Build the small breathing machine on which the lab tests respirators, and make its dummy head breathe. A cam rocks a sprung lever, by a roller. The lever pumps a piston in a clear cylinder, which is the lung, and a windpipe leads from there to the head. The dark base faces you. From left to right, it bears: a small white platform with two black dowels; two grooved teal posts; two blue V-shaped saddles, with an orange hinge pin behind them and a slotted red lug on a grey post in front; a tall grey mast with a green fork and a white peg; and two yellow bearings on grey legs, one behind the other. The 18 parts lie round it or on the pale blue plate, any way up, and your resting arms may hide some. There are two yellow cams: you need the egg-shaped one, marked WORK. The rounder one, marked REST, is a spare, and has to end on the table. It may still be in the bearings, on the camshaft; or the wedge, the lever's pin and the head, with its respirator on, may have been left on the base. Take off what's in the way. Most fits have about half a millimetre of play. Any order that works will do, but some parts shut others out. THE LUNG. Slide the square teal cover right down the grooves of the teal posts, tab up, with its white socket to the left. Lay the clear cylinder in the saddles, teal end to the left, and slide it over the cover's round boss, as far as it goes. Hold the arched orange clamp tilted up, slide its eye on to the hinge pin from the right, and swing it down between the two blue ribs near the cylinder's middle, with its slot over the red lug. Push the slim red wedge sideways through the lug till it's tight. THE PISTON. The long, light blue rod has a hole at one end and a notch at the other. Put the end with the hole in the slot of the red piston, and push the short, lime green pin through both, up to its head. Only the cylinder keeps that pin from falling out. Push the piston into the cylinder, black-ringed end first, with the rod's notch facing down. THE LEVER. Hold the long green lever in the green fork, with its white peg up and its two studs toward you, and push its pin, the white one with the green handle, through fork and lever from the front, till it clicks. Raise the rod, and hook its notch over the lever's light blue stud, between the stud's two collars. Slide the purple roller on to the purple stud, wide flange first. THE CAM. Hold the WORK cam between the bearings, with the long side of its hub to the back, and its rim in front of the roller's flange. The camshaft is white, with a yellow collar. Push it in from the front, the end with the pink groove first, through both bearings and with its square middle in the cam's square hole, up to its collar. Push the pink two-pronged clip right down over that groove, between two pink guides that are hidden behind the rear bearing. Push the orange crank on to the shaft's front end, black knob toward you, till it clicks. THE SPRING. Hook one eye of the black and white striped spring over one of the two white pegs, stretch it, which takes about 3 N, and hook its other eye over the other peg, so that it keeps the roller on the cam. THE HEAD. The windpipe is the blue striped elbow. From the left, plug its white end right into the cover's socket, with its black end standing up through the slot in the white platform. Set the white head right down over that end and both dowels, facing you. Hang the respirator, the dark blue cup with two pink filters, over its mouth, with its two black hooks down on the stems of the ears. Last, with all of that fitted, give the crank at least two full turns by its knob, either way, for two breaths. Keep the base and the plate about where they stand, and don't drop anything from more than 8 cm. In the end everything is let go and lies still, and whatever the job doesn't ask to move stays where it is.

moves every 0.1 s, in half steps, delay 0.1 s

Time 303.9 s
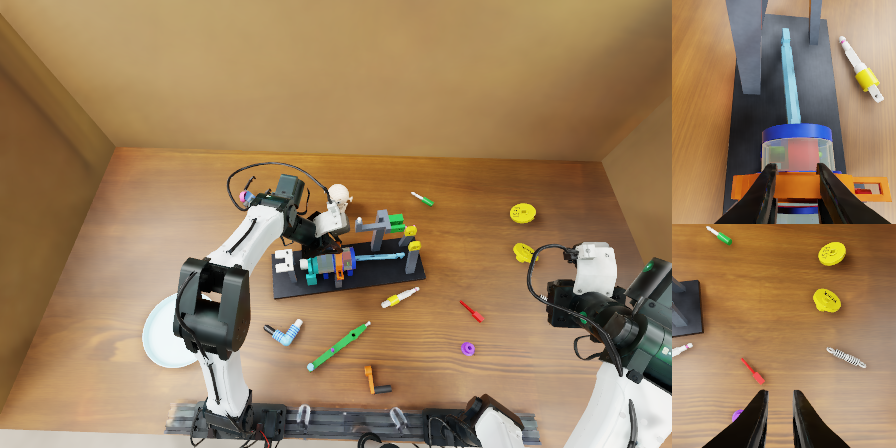C561 R597649302508578562600494494016 L503695344573568498511485402022

L489514509490496503490
L489514509490494503490
L489514512491494502490
L487514510491494502490
L487512510490494503490
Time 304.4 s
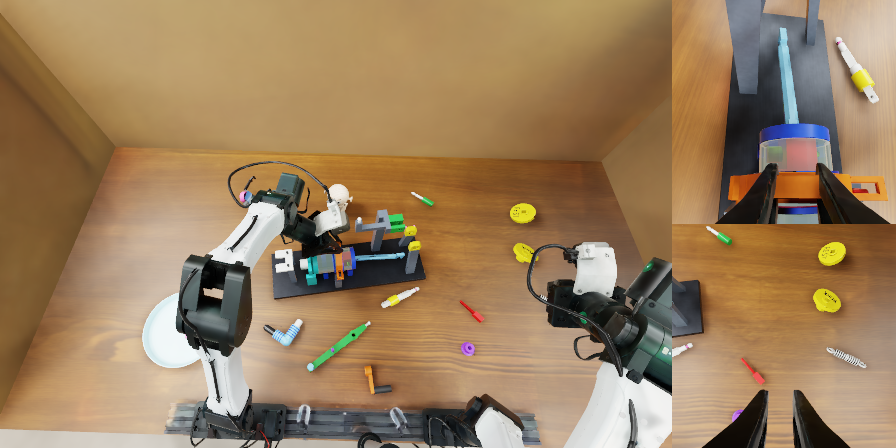C561 R597649302508578562600494494016 L503695344573568495510482402022

L487512510490494503490
L489512512490494503490
L487512510490494503490
L487514510491494505490
L487514510492496503490
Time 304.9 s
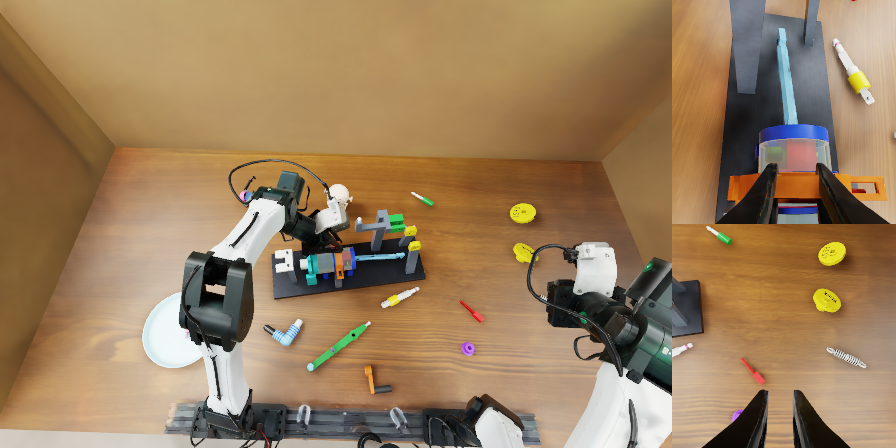C561 R597649302508578562600494494016 L503695344573567492510478403022

L487514510490496503490
L486506501491494502490
L485498494492492503490
L485498494492492503490
L485498494490492503490
